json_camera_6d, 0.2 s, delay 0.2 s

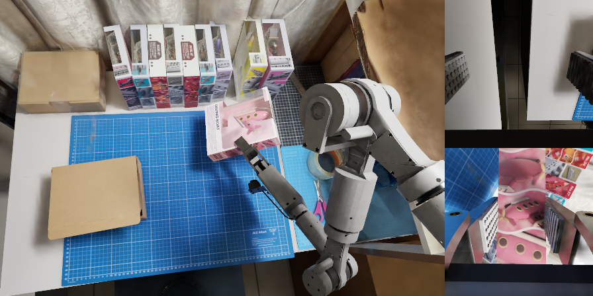R 55 -1 671, -49 -65 58, -38 -44 -81, 37. L -562 82 551, -12 30 95, 98 -9 15, 81. Camera 775, 13 -29 -95
{"right": {"position": [0.055, -0.001, 0.671], "rotation": [-0.781, 0.623, 0.031, -0.382, -0.438, -0.814], "gripper": 0.037}, "left": {"position": [-0.562, 0.082, 0.551], "rotation": [-0.134, -0.949, 0.285, 0.984, -0.094, 0.150], "gripper": 0.081}}

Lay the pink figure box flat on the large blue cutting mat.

{"right": {"position": [0.031, 0.002, 0.694], "rotation": [-0.819, 0.455, -0.350, 0.030, -0.574, -0.818], "gripper": 0.033}, "left": {"position": [-0.562, 0.082, 0.551], "rotation": [-0.134, -0.949, 0.285, 0.984, -0.094, 0.150], "gripper": 0.081}}
